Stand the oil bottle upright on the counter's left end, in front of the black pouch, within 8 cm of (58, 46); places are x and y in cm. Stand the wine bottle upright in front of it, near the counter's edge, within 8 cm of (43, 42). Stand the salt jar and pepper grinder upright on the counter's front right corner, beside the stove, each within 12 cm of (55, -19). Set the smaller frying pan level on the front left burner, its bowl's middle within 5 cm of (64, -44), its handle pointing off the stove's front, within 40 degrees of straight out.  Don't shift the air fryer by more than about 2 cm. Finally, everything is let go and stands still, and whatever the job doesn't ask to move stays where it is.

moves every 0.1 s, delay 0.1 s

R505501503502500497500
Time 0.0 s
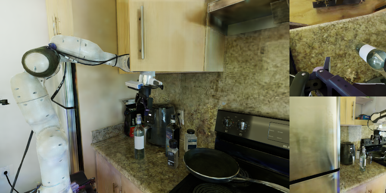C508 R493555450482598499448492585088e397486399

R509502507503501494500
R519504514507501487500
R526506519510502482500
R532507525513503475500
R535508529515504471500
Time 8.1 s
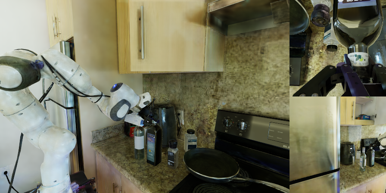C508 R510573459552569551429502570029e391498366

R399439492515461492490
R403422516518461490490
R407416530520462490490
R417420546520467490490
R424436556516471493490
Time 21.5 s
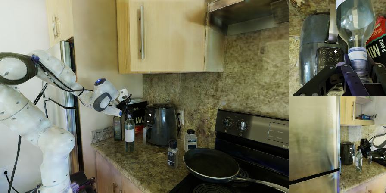C508 R467569502538572559416499555030e380492377

R424484551504488497490
R425484551505489497490
R426483552505489497490
R429483552505489498490
R433483553506489498490
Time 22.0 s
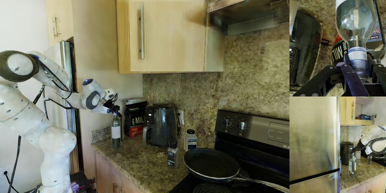C508 R438570518530572563409501542030e378492379

R442487550506491499490
R450490547506492499490
R464496539506494499490
R476499533506495499490
R490499525506497499490
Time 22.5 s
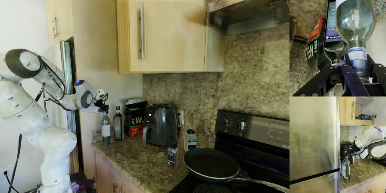C508 R418573529524572565406501534030e377490384

R499498520506498499490
R503495517506499499490
R503493515505499499490
R502493514504499499490
R501496512503499499490
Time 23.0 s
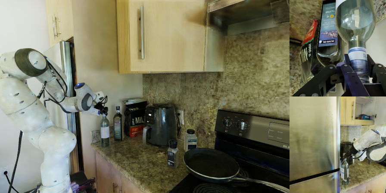C508 R418576531523572565406500533030e378489389

R501499512503499499490
R501502511
R501502510
R501502510
R501502509
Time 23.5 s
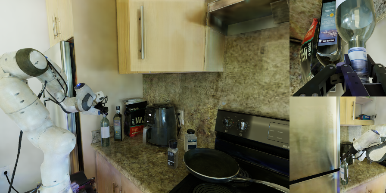C508 R418576532523572566406500533030e378489390

R500502508
R500502508
R500502508
R500502507
R500502505
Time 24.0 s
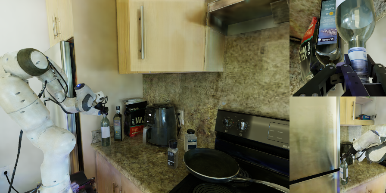C508 R418576533523570567406500533030e378489391

R500502503
hold
hold
R500502498
R500502498
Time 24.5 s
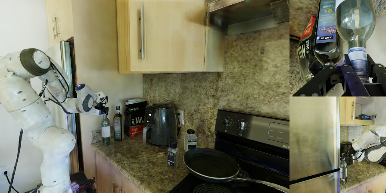C508 R418576534523570568406499533029e379488393

R500502498
R500502498
R500502498
R500502498
R500502498
R500501498498500500540
R500501497498500500540
R498494491498500500540
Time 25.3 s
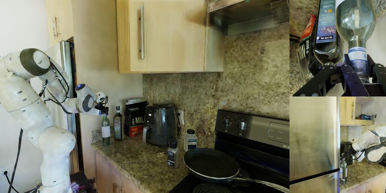C508 R418577534523570567405500533033e379488392

R496484486500500500540
R497473475501501500540
R498464463501502500533
R513470452500505500525
R526478445499508501516
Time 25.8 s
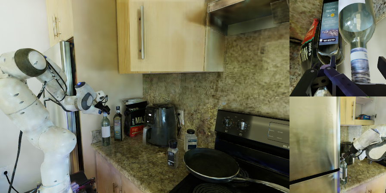C508 R419574530523573565406500533076e378490387

R549493444499511501508
R565504446498514502500
R579509455498516501500
R588510463498517501500
R593507474499518500500
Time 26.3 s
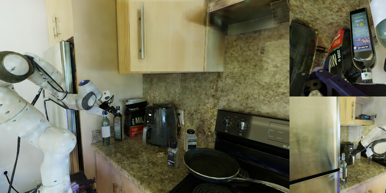C508 R442575511532576557413500549088e375493378

R596506482499518500500
R599503489500518499500
R602501493500517499500
R603501492500517499500
R604502489501516499500
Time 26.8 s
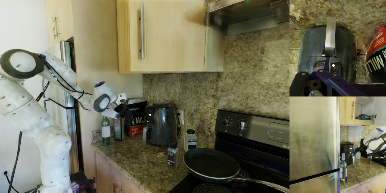C508 R476579502543577547427500568088e381489392

R603503484501516499500
R601503479501515499500
R601504478500514499500
R601503479500514499500
R602503484500513499500
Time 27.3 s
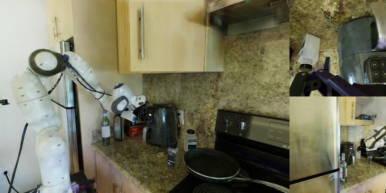C508 R508583492549579537440500580088e396487405

R604504489500513500500
R606505499501512501500
R607506506500512502500
R604505516500510502500
R600504522500510501500
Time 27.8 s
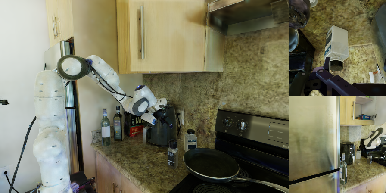C508 R542587487552580529452500588088e419491415

R588502525500508500500
R578499525499507500500
R560496522499505500500
R547492519499505499500
R532488514500504498500
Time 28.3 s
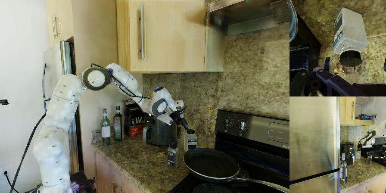C508 R569593493551582525458499591088e439503424

R521486509500503498500
R513485506500503498500
R509485504499503498500
R507485503499503498500
R506485502499503498500
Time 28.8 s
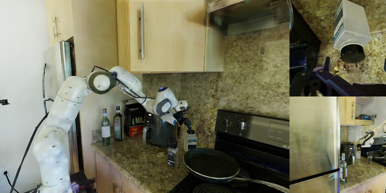C508 R573592495552582524459499591088e443507426

R505487502
R503492500
R501496499
hold
hold
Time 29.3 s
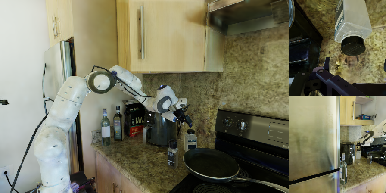C508 R574589496553581523461500592088e442507427

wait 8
R502508503
R506515506
R514526510
R522535514501499499500
R529535515
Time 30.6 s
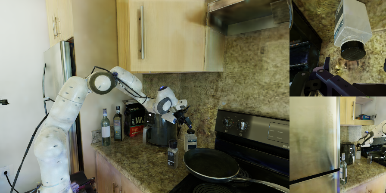C508 R574593496552583522461500592088e444508428

R532533516502499498500
R530525514502500497500
R527517512502500497500
R521508509502500497500
R517502507502500497500
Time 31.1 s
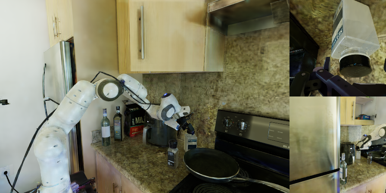C508 R580605499551583522461500592088e450516431

R513499505502500497500
R511498504502500497500
R510498504502500498500
R510498503
R509499503
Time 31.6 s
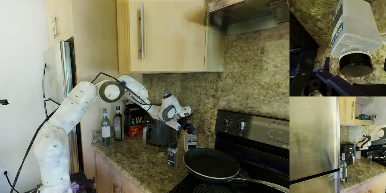C508 R582605501552582522461500592088e452518432

R507500502
R504501501
hold
hold
hold
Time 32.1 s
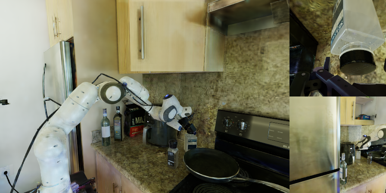C508 R584605501554581523461500592088e453520433

hold
R498499500
R498500500
R498500500
R498500500
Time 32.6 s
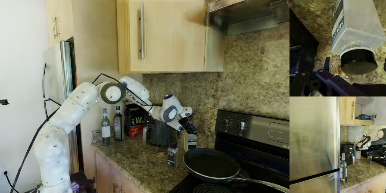C508 R584605501553581523461499592088e453520433

R498500500
R498500500
R498500500500499500460
R498500500500499500460
R498500499500500500460
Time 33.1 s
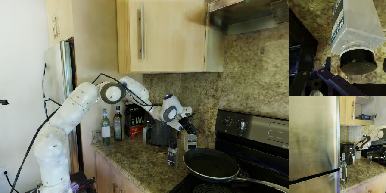C508 R584605501553581523460500592081e453520432

R498500499500500500460
R498500499500500500460
R498500499500500500460
R498500499500500500460
R498500499500500500460
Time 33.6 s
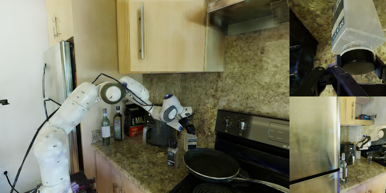C508 R584605501553581524460500592054e453520432

R498500499500500500460
R498500499
R498500499
hold
hold
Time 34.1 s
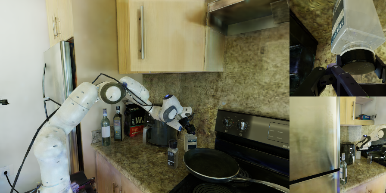C508 R584605501554581524460499592054e453519432

R498492500
R498484500
R494473497
R490463496
R475460489
R461462483
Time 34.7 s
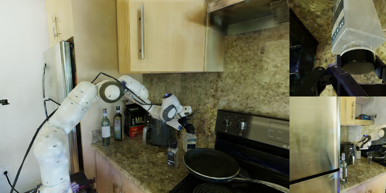C508 R582602500553581524460499592054e451517431

R439470476
R424475472
R411478473
R404479474500500498490
R403478473
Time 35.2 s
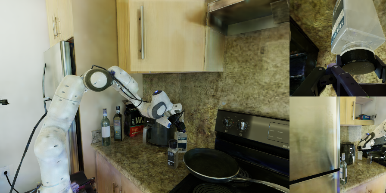C508 R561598494551582524459500591054e437503425

R404477471501500498490
R411477459
R419478449502502498490
R432479435503504497490
R443480426503505497490
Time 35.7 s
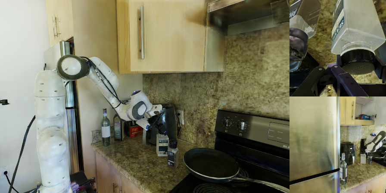C508 R528598481550583523457501590054e414490413

R461481419503507496490
R476481416503508496490
R502480418503510495490
R523480421503510495490
R543481431502510495490
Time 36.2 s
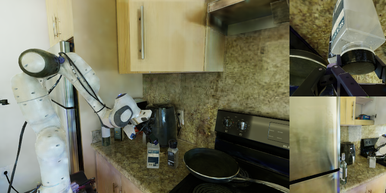C508 R514599448551584518467500594054e398487398

R555483440502510495490
R555490456501508495490
R555498469501507496490
R547505485500504496490
R540509494500502496490
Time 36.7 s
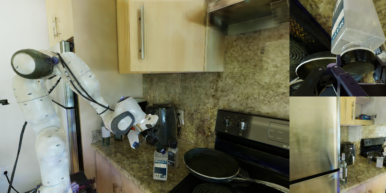C508 R524601429554583514477498597054e401487395

R533507500499501496490
R530503502499501496490
R527499501499501496490
R523501500499501497490
R521501499
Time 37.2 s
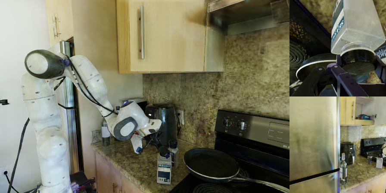C508 R527605429555582514477498597054e407487398

R520501499
R519501498
R519501498
R519501498
R519501498
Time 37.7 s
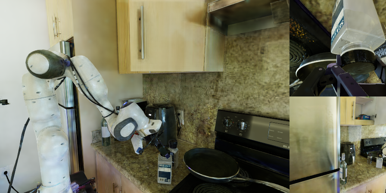C508 R528605429556581515477498597054e409488399

R517501498
R513501498
R508501498
R503501498
hold
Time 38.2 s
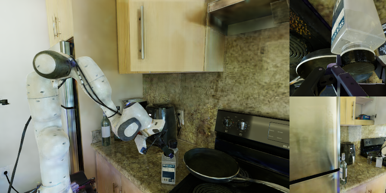C508 R533605429557581513478500597054e412488401

R498501499
R497501499
R497501499
R497501499
R497500499
R497500499
R497500499
R497500499
R497500499500500501534
R497500499500500501534
R492493498500500501534
